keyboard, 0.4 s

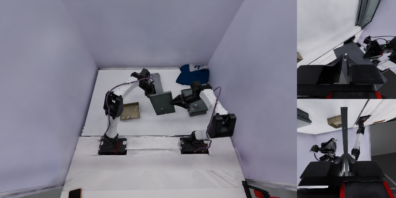R 165 731 389, -81 58 -11, 2 -15 -99, 12. L 59 788 460, 70 69 -18, 72 -68 16, 15. Camera 969, 0 87 50, 100 0 0

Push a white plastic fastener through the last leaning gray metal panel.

R> x12 L> x15
